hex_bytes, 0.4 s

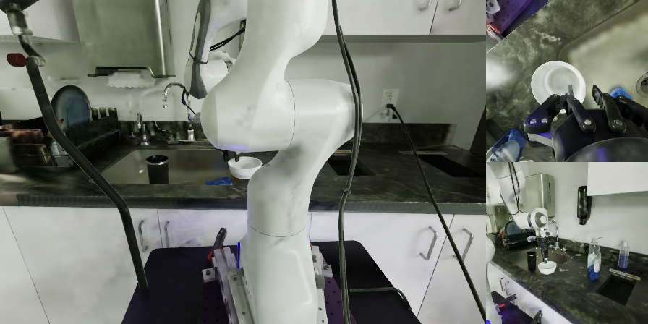R -40 303 820, 14 99 -9, -85 16 50, 44. Camera 359, 0 36 93, 100 0 0

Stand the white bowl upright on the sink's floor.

80180185B800800800800
